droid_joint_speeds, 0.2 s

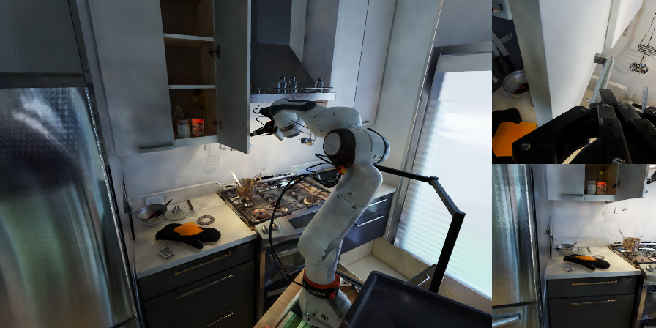R joints 4 -23 -32 -121 51 147 106, 569 -265 597, 90 13 -41, 15 -99 0, 1. Camera -274 707 870, 64 -70 -33, -74 -68 0

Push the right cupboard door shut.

[-0.03, -0.08, 0.28, -0.15, -0.03, 0.21, 0.16, 0.99]
